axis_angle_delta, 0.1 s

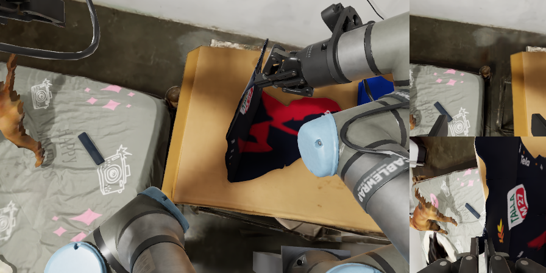R 391 -76 248, 19 64 -75, -22 -71 -67, 9. L 373 292 424, 48 -1 -88, -2 -100 0, 88. Camera 77 0 762, 34 6 -94, 7 -100 -4

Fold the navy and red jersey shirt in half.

right position: -0.4 -1.1 0.1; rotation: 0.95 -0.31 0.01 2.4; gripper: 0.0
